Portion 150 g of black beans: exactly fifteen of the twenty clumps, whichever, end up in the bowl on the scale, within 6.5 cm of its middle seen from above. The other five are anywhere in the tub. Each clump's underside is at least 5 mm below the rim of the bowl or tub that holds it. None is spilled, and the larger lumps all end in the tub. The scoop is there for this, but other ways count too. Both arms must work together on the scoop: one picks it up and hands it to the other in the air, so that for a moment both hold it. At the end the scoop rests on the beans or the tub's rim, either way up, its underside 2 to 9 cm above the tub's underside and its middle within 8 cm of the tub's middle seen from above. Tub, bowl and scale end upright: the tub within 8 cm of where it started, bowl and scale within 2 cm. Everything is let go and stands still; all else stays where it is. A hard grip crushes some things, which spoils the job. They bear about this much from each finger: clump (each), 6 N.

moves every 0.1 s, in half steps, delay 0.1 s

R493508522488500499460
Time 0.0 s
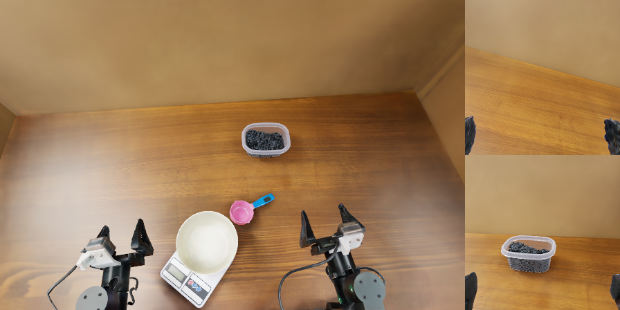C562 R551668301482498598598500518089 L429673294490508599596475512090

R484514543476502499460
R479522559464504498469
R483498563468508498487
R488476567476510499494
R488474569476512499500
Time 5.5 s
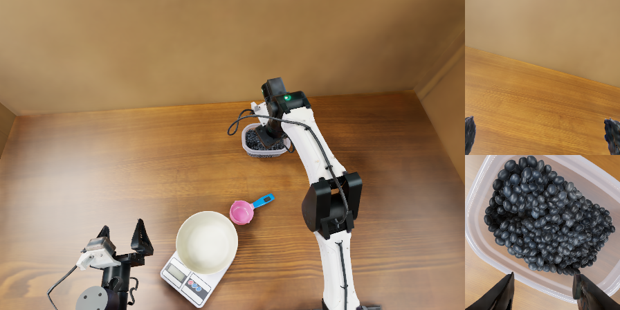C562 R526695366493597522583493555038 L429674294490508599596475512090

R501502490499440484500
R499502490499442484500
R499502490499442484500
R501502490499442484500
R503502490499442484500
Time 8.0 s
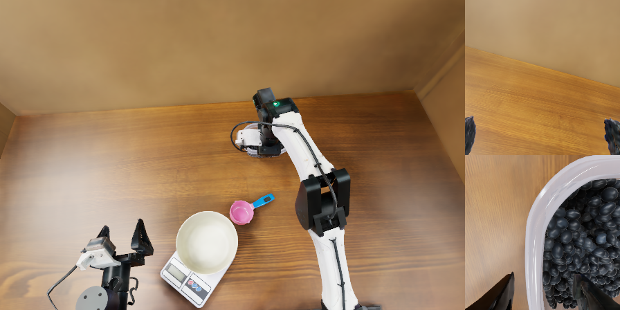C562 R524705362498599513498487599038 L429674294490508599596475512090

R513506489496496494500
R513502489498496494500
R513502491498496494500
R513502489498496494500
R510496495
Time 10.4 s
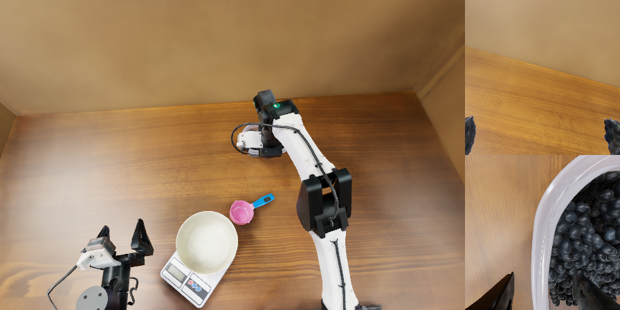C562 R525705361500599513496487599038 L429674294490508599596475512090

R500510500498500500469
R500510500498500500487
R500508504500500500495
R500508504500500500495
R500510504500500500495
R500504504
R500498502
R500490502
R500482504
R500482506
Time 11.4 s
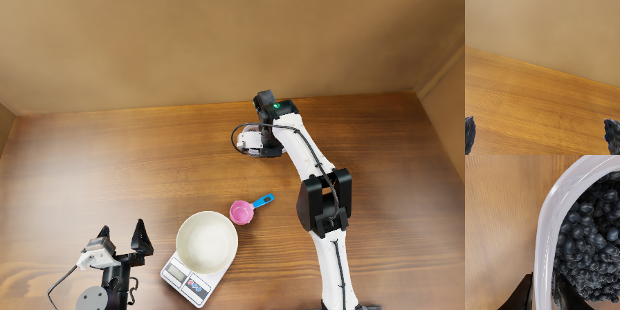C562 R525705360500599512496488599013 L429674294490508599596475512090

R500484508
R498484508
R498484508
R498484508
R500484508
R498486508
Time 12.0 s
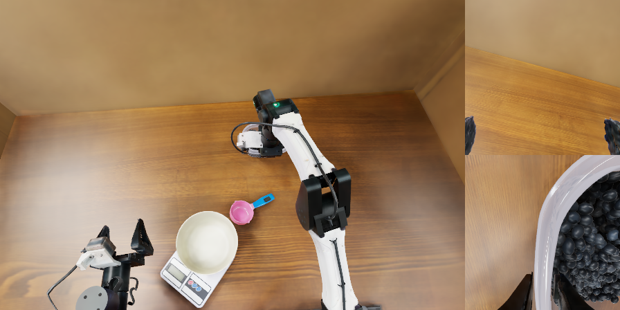C562 R525705360501599511496489599013 L429674294490508599596475512090

R498486508
R498488508
R500490506
R500492504
hold
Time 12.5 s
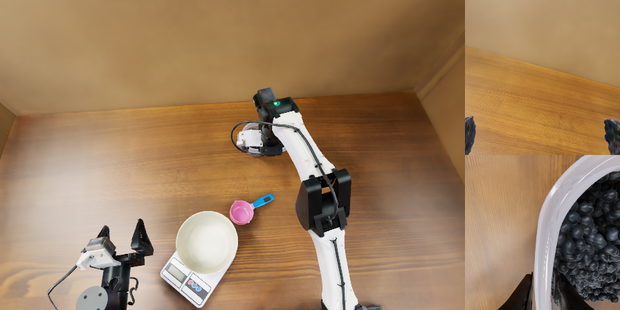C562 R525704360501599512496488599013 L429674294490508599596475512090

hold
R500492500
R498486498
R501484488
R503482482498500500490
R504482470
R504480460
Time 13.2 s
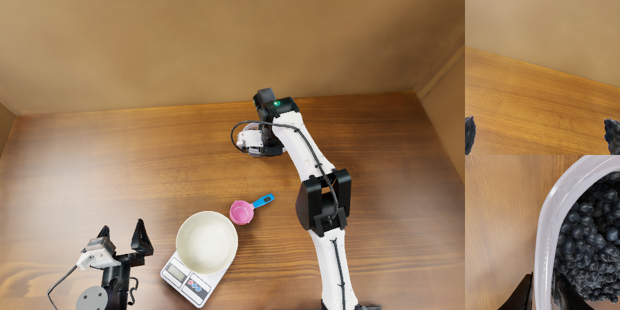C562 R526704360501599511496489599012 L429674294490508599596475512090

R502478454
R501474452
R496478454
R494480456
R492480466
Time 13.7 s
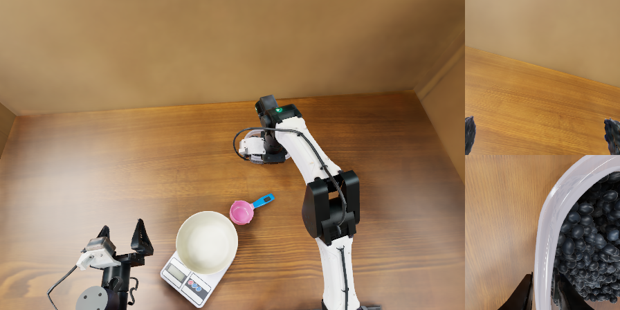C562 R527704353501600509495491599012 L429674294490508599596475512090

R494482468
R493486472
R494488470
R494492470
R494496470
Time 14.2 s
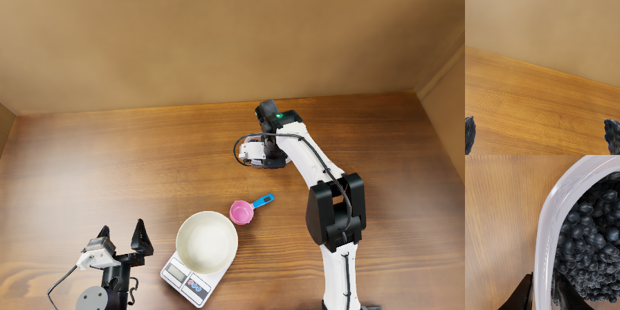C562 R527705350501599510495490599012 L429674294490508599596475512090

R493496472
R491498474
R491502478502500502490
R491502478
R493500478
